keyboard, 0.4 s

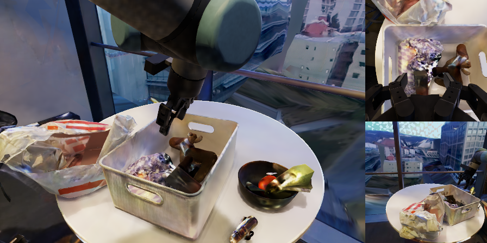R -30 265 499, -26 93 27, 50 -11 86, 68. Camera 534, -1 47 89, 100 2 0

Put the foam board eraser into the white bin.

-
